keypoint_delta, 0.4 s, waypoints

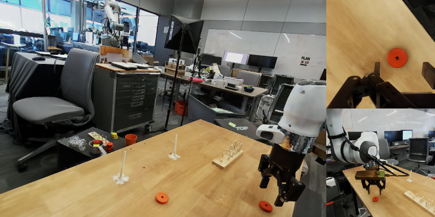R 377 367 439, 0 100 1, 11 1 -99, 63. Camera 419, 4 31 95, 99 -14 0

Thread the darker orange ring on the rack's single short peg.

R500538502500500502501499493
